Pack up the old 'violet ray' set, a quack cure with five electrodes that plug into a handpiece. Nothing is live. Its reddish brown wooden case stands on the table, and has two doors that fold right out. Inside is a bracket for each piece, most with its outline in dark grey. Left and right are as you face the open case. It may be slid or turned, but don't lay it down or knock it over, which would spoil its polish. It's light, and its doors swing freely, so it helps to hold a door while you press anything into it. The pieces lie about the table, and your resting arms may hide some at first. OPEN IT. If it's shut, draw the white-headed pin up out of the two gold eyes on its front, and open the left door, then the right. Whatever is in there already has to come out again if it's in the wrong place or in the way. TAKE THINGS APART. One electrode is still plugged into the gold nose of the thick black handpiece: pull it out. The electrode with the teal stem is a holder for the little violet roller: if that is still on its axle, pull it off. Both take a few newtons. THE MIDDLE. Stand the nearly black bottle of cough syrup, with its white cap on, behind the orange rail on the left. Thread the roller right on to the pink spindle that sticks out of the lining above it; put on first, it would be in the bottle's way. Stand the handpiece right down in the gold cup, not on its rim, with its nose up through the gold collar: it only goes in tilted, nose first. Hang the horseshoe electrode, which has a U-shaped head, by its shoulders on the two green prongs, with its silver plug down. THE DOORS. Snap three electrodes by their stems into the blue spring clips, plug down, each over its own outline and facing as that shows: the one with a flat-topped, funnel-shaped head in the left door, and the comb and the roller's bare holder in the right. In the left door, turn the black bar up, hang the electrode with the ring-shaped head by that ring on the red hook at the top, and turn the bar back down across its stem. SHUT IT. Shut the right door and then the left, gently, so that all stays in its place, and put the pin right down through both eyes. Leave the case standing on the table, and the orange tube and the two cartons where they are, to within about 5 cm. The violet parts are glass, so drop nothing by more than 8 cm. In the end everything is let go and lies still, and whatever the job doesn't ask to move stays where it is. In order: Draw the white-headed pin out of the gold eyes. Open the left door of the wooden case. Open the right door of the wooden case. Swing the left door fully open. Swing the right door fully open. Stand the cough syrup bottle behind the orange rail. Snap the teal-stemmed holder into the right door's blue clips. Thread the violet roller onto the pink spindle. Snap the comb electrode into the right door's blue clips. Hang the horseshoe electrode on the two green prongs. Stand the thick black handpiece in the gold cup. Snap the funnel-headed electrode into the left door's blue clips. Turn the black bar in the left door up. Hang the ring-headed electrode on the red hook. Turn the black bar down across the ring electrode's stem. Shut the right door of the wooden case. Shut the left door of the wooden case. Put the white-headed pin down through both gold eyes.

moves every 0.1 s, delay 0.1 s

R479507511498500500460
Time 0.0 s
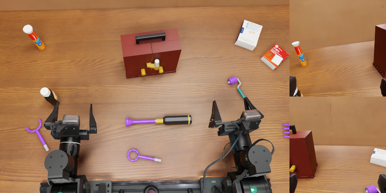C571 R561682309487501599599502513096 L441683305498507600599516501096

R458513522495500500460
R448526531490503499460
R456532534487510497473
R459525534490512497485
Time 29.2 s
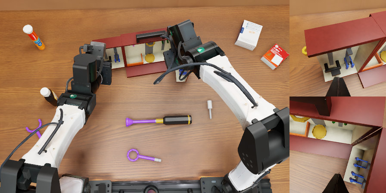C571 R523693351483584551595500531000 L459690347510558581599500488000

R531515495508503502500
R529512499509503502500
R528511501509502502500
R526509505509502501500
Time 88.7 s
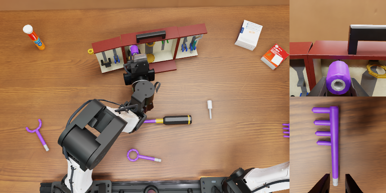C571 R632720283499599487600500492020 L487692355482506598598499518026

hold
L500504502499500500490
L500507504
L499508505498500501490
L499509506
L499507508
L499504508499499500490
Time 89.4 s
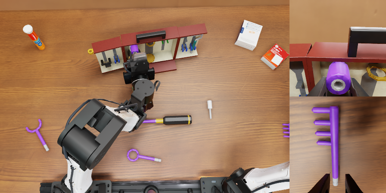C571 R632720283499599487600500492020 L487692356482506598598499518026

L498502509500499499490
L499503507
L499503506
L499503505
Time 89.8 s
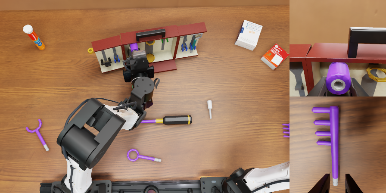C571 R632720283499599487600500492020 L486692357483506598598498518026

L499504504
L499504504
L499504504
L499504502
L500504501
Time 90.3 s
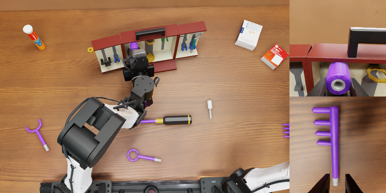C571 R632720283499599487600500492020 L486691358482506598598498518026

L500504500
L500504500
L500504499
L500504499
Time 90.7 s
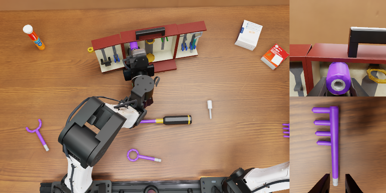C571 R632720283499599487600500492020 L486692359481506598598498519026

L500503499
L500502499
hold
hold
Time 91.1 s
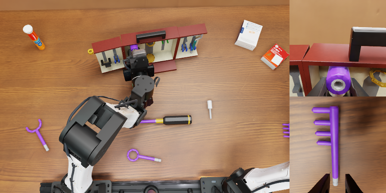C571 R632720283499599487600500492020 L486693359481506598598498519026

hold
L499500503
L498501507500501501490
L499501507
L498502509
L499502510
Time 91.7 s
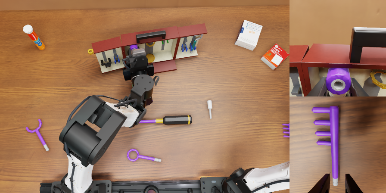C571 R632720283499599487600500492020 L486693360482506598598498518026

L499502510
L499502510
L499501510
L499501508
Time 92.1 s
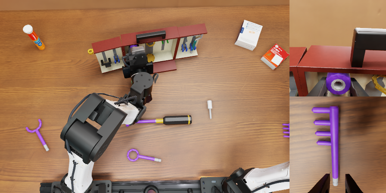C571 R632720283499599487600500492020 L485693362482506598598498518026

L499500505
L500500504
L500500503
L500500503
L500500503
L500500503
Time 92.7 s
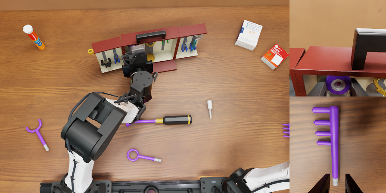C571 R632720283499599487600500492020 L485693363482506598598498518026

L500500502
hold
hold
hold
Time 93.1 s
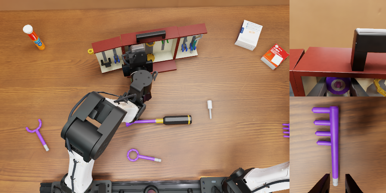C571 R632720283499599487600500492020 L485693363482506598598498518026

L500500500500500500514
L500500500500500500511
L500500500500500500509
L500503498
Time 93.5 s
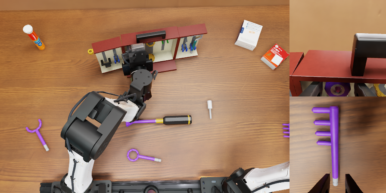C571 R632720283499599487600500492020 L485693364482506598598498518036

L500503498
L500503498
L500503498
L500503498
L500503498
L500503498
L500503498
L500503498
L500503498
L500502499
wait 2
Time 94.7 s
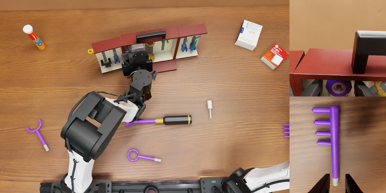C571 R632720283499599487600500492020 L485693364482506598598499518036

hold
R500500500500500500512 L501497483501499499500
R500500500500500500512 L502494466501498497500
R500500501500500500506 L503489460500498497500
L504478462502498496500
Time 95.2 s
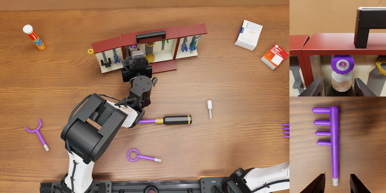C571 R632720283499599487600500492031 L486696355484509598599502516036

L502452473499499493500
L502433480494500492500
L500417492494500487500
L502413503494498483500
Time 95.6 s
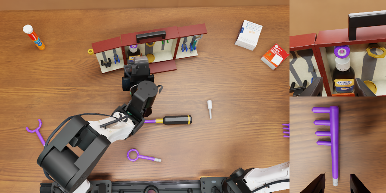C571 R632720283499599487600500492031 L486685347484524596599509514036

L510435515490499484500
L516455522487500486500
L520466533486500486500
L524476539484500487500
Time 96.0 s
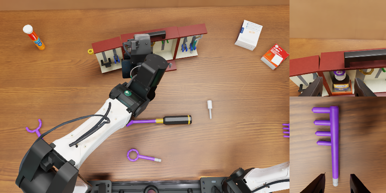C571 R632720283499599487600500492031 L489671351486545588599508512036

L526488543487501488500
L526495544490501489500
L520499535493501492500
L514499527496500493500
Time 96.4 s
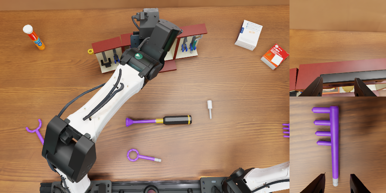C571 R632720283499599487600500492031 L497673364490561579599505509036

L507493516499499494500
L502489510502498495500
L499488507503497496500
L498489506503497497500
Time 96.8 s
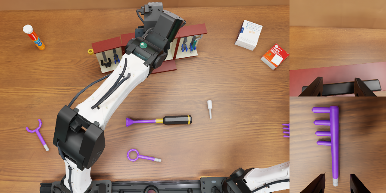C571 R632720283499599487600500492031 L500674366493564577600502507036

L498488506503497497500
L498488506503497497500
L498491505502497498500
L497497503
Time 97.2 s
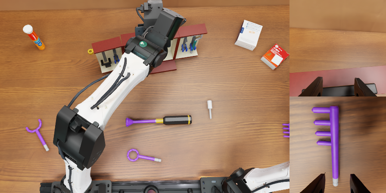C571 R632720283499599487600500492031 L500671367493562578600500509036

L498500502
L498501501
L498499501
L498498500
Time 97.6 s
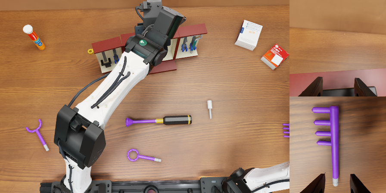C571 R632720283499599487600500492031 L500671367493562578600499510036

L498498500
hold
hold
hold
